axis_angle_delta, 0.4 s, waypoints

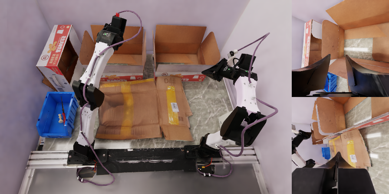R 359 -318 253, 72 51 -46, -10 -58 -81, 0. L 529 200 300, 77 35 -53, 2 -85 -53, 48. Camera -191 45 943, 50 -6 -86, -5 -100 4

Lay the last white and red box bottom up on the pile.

right position: -4.4 3.4 -1.3; rotation: 0.98 0.05 0.19 10.1
left position: -0.4 6.9 1.8; rotation: 0.92 0.32 0.22 11.0
